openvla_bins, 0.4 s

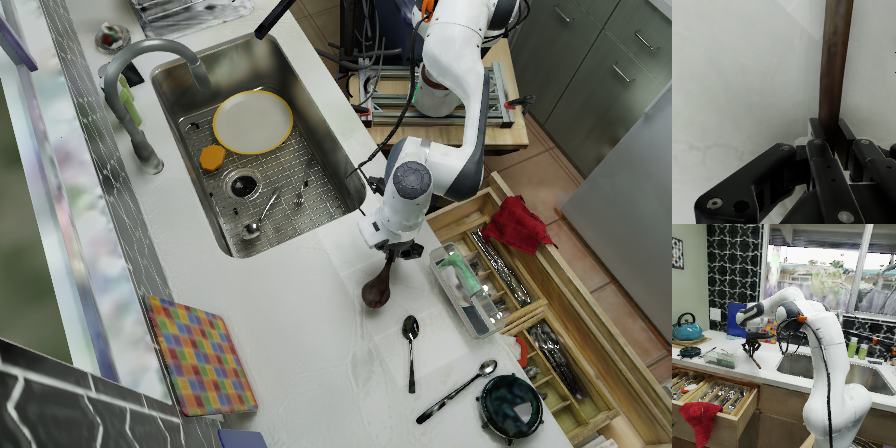R 133 76 1171, 0 45 89, 93 34 -17, 14. Camera 1382, 0 -45 -89

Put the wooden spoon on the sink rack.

128 127 127 128 128 128 0
